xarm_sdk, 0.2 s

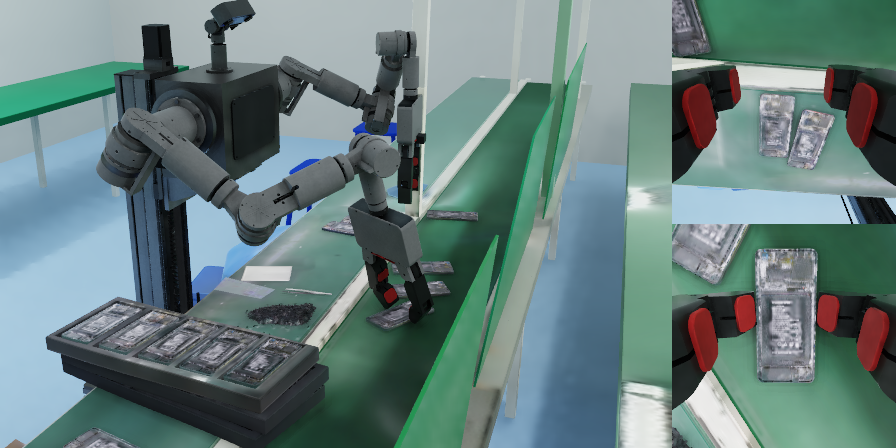R 523 -105 5, 15 28 -95, 86 -51 -1, 52. L 387 442 120, 2 1 -100, 3 -100 -1, 106. Camera 943 -1739 836, -32 88 -34, 94 34 0
right.set_servo_cartesian([523.3, -105.0, 4.6, -179.1, -18.7, 59.0])
right.set_gripper_position(415)
left.set_servo_cartesian([387.4, 441.8, 120.2, -179.3, -0.9, 1.7])
left.set_gripper_position(850)

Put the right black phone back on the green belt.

right.set_servo_cartesian([523.2, -104.1, 6.8, -179.1, -18.7, 59.0])
right.set_gripper_position(328)
left.set_servo_cartesian([387.4, 441.8, 120.3, -179.4, -0.9, 1.7])
